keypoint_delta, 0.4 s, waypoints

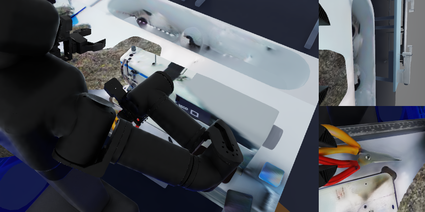R -133 880 531, -29 91 28, 70 0 71, 29. L -257 791 919, 65 27 71, 74 -3 -67, 94. Camera 908, 0 82 57, 100 0 0

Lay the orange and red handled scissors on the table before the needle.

R499509502488499487509500511
